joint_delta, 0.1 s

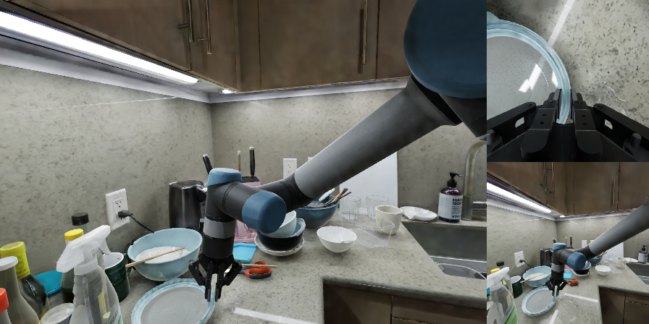R joints -174 -55 92 -132 -83 33, 655 235 46, 7 14 -99, -44 -89 -15, 11. Camera 181 471 441, 80 -58 -15, -59 -81 -4

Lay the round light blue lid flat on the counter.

R452439595469502480489
